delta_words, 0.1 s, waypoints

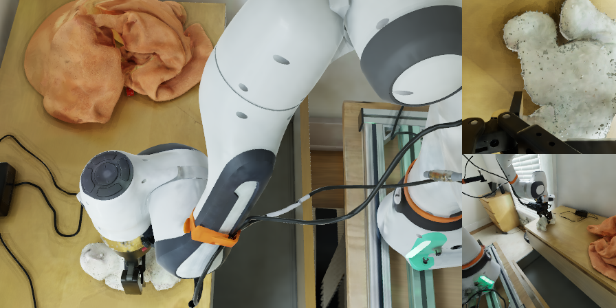R -158 994 323, 1 100 0, -4 0 -100, 88. Camera 1033, 0 88 48, 100 0 0

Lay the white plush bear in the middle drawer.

R left 2 down 2 near 1 tipaway 0 open 1
